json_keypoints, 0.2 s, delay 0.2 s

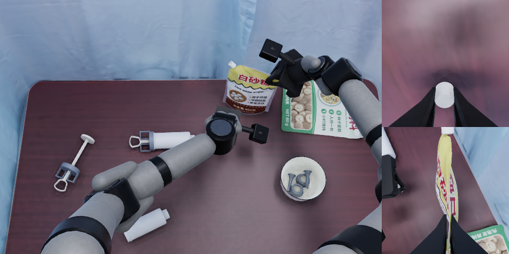R 564 -174 177, 19 53 -82, 92 -38 -3, 3. L 469 -66 38, 10 -5 -99, -97 23 -11, 19. Camera 20 24 1166, 39 0 -92, 0 -100 0
{"right": {"points": [540.6, -238.1, 275.9, 553.3, -169.7, 177.5, 574.4, -178.3, 176.8]}, "left": {"points": [456.6, -59.6, 157.4, 449.9, -61.3, 36.1, 487.3, -70.4, 40.3]}}

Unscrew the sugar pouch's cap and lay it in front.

{"right": {"points": [540.7, -236.5, 275.9, 554.5, -168.6, 177.4, 573.1, -176.0, 176.9]}, "left": {"points": [458.5, -70.5, 135.5, 462.1, -76.0, 15.3, 481.4, -80.8, 17.7]}}
